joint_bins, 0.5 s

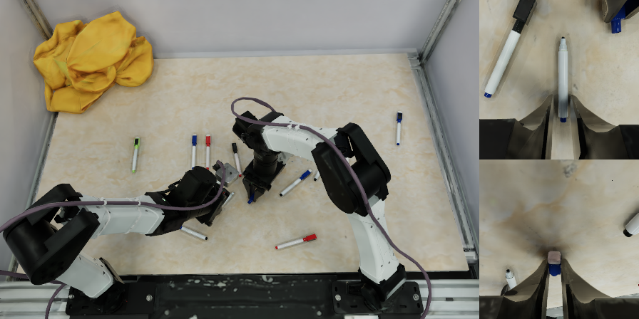R joints 39 122 85 -55 -4 75, 262 -33 15, -8 4 -100, -59 -81 2, 11. L joints -48 87 30 10 -4 -3, 228 67 18, 49 -46 -74, -68 -73 0, 14. Camera -162 -22 975, 48 3 -87, 0 -100 -3

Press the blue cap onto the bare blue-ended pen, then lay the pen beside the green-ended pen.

128 121 141 108 128 128 0 128 110 142 95 127 128 0
